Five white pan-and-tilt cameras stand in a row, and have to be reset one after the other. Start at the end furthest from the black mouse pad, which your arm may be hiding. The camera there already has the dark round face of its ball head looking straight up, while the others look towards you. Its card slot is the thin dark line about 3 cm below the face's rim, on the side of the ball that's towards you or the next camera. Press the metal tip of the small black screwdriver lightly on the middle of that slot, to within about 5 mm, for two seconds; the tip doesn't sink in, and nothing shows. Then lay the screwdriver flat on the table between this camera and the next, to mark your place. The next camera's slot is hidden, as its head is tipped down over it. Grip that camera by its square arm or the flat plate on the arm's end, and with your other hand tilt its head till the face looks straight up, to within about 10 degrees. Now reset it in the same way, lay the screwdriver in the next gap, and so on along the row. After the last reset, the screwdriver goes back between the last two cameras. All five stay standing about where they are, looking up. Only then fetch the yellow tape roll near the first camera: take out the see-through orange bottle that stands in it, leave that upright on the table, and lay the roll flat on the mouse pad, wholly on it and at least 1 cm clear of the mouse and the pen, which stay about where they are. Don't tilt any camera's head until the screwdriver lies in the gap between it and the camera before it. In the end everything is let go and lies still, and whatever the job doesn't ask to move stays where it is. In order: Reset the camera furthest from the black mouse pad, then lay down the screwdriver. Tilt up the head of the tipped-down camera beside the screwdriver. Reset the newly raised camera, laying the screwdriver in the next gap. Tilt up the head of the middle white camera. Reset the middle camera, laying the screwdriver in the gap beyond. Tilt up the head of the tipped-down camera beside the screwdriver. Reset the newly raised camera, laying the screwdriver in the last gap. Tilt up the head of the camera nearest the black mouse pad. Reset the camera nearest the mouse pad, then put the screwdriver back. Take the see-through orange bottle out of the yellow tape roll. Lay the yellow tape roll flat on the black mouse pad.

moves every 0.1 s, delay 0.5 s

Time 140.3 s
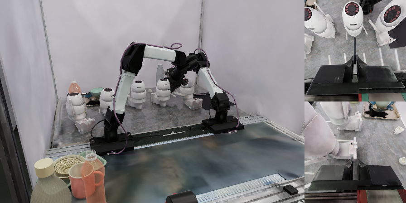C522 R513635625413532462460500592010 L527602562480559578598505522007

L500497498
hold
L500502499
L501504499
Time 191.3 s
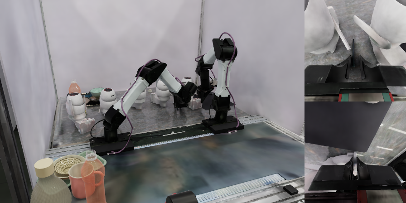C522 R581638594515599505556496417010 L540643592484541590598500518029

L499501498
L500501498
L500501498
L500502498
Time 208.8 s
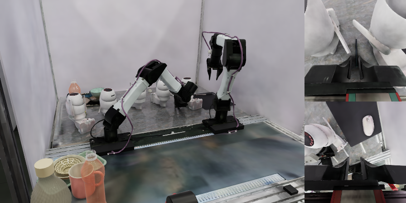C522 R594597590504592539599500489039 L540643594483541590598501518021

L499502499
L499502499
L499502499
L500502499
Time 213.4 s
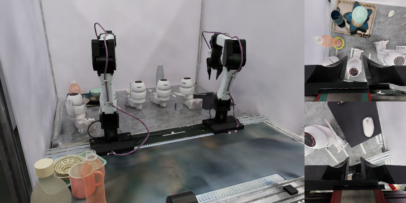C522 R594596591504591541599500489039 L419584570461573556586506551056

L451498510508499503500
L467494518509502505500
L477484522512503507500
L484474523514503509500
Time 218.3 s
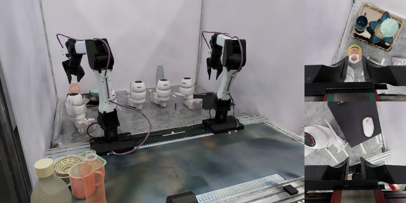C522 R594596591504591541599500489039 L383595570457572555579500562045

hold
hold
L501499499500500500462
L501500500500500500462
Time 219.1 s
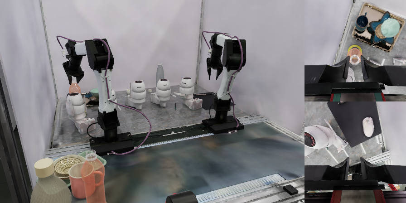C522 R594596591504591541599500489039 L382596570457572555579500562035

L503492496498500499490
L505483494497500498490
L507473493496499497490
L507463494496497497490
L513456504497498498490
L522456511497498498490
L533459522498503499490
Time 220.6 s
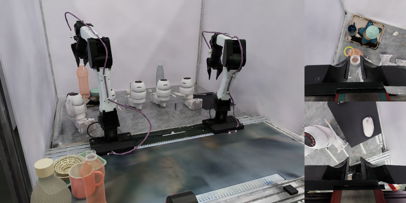C522 R594596591504591541599500489039 L400571581464571560586500551033

L561492524501523500490
L557493528503521501490
L554495531505519501490
L542506525505514501490
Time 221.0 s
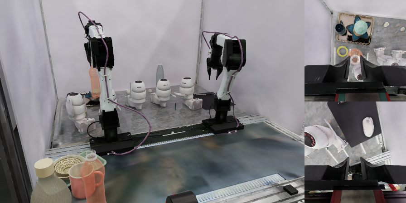C522 R594596591504591541599500489039 L415572586475573564593501536033

L530514521506510501490
L519522515505506501490
L514523509505504501490
L511512509508503501490
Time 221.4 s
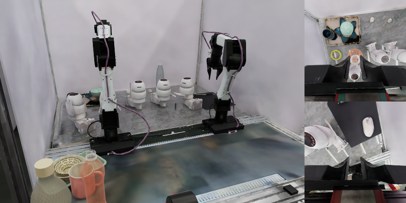C522 R594596591504591541599500489039 L433572592489573567599500516033

L509505509511503501490
L506503510511502501490
L505505509510502501490
L505504509508502501490
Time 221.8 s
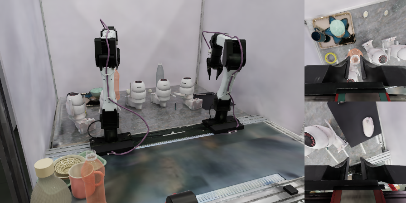C522 R594596591504591541599500489039 L440586595494577564600500510033

L505503508507502501490
L505499508507502501490
L505502505505502501490
L505501504503502500490
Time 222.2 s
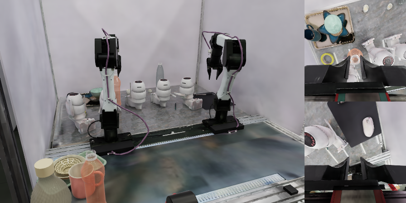C522 R594596591504591541599500489039 L441594594494576565600500509033

L505501504
L505501504
L505501504
L505501504
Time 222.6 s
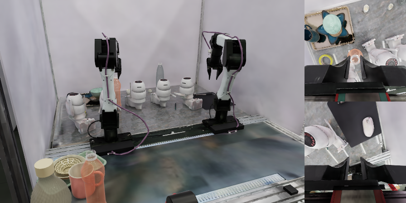C522 R594596591504591541599500489039 L441596595494573568600500509033

L505501504
L505501503
L504501503
L503501502
L501501502
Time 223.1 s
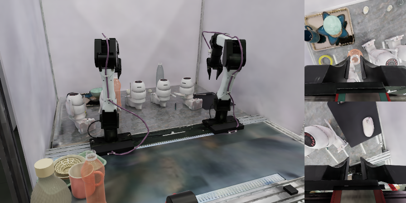C522 R594596591504591541599500489039 L441596595494572569600500509033

hold
hold
hold
hold
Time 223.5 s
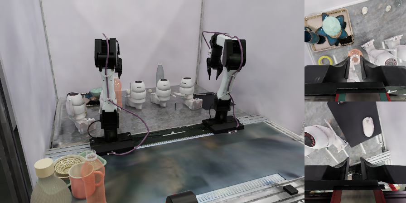C522 R594596591504591541599500489039 L442596595495572569600500508032

hold
L500501500500500500526
L500501500500500500526
L500501499500500500525
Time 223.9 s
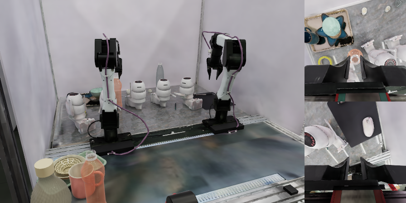C522 R594596591504591541599500489039 L442596596495572570600500507032

hold
L499497498
L499497499
L499496499
L500488494
L500481489
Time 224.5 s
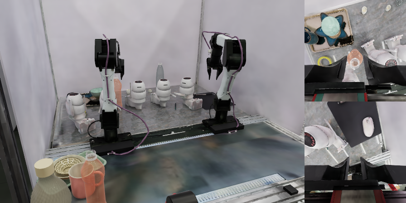C522 R594596591504591541599500489039 L442597596495572569600500507057

L501474484
L501468479
L492464468498499501500
L483462460496499501500
L463471455495496502500
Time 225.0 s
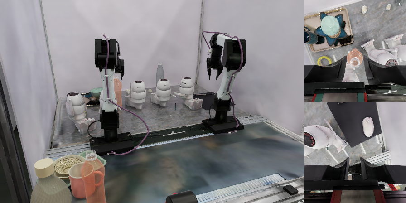C522 R594596591504591541599500489039 L442597596495572569600500507057

L446483452494493502500
L436509461492490502494
L437532472489490501494
L446556485486492499492
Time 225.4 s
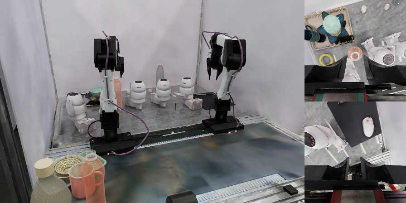C522 R594596591504591541599500489039 L442590590495573568600500506057

L451567497486494497495
L450570504489494497495
L447567505492494496500
L445561502497493498500
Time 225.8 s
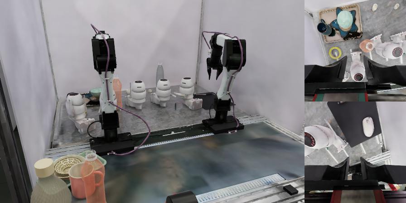C522 R594596591504591541599500489039 L424588579486575565598503517052

L443557501501492499500
L460555498501494499500
L476552497501497499500
L490544500
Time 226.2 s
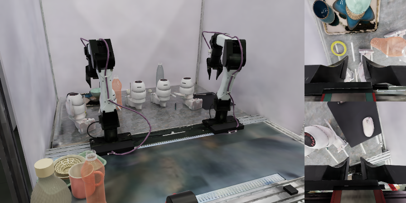C522 R594596591504591540599500489039 L409610577485585550597503524047

L495536502
L495528504502500500500
L495525503
L496522500500499499500
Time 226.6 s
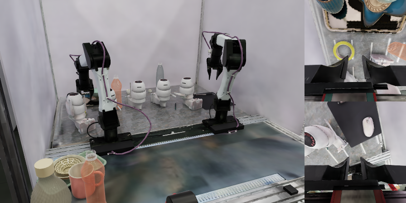C522 R594596591504591540599500489039 L396630574483587546595501532047

L498521497
L498514498
L498510498
L497506498
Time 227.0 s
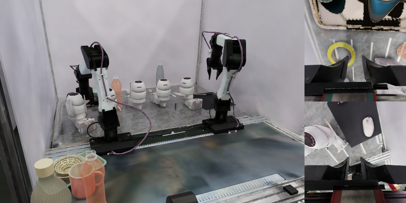C522 R594596591504591540599500489039 L396638574484587547595501531047

L497505498
L498506496
L499506496498499498500
L498505496498499498500
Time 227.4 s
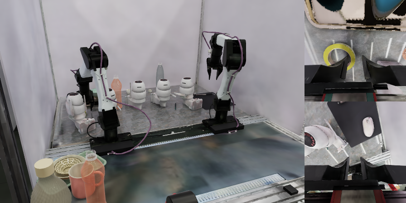C522 R594596591504591540599500489039 L396642575483586548595501531047

L498504497
L499501498
hold
L501498500
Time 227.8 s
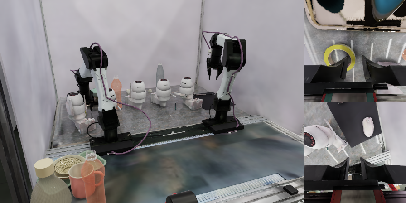C522 R594596591504591540599500489039 L396643575484586548595501531047

L501498500
L501498500
L500498500
L500497501
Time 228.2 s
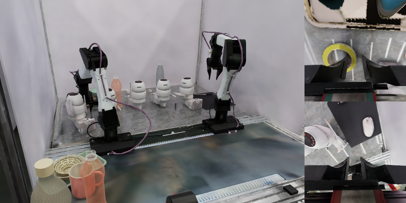C522 R594596591504591540599500489039 L395644574484587547595500532047

L499497502
L499497502
L499497503
L499497503
L499498502
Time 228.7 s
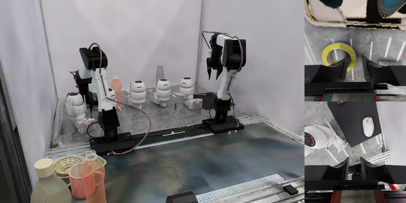C522 R594596591504591540599500489039 L396645573485588546595500532047

L499498501
hold
hold
L500499498500500500479
